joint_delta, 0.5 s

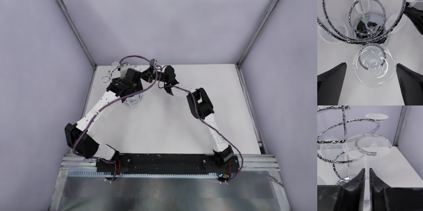R joints 33 146 112 51 -47 8, 489 166 189, 15 97 19, 98 -17 5, 7. L joints -30 82 80 -49 -37 -35, 349 208 238, 73 26 -63, 32 -95 -2, 86. Camera -168 16 962, 49 3 -87, 1 -100 -3

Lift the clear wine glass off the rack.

R500500500500500500493 L502512499519500502501
